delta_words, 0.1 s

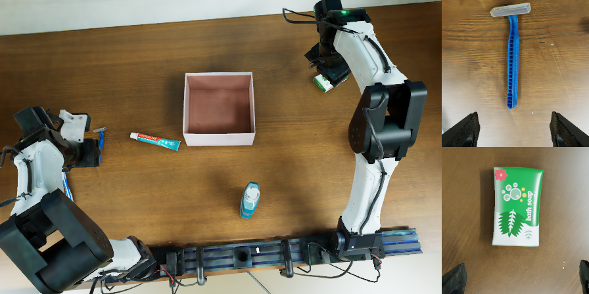R 291 772 497, 25 95 16, 59 -2 -81, 80. L -360 788 264, -1 95 30, 100 0 3, 51. Camera 865, -1 94 33, 100 1 0

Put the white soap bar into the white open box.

R right 9 up 2 away 8 tipaway 1 cw 4 tipright 1 close 1 L left 4 up 8 away 8 tipaway 2 cw 2 close 13
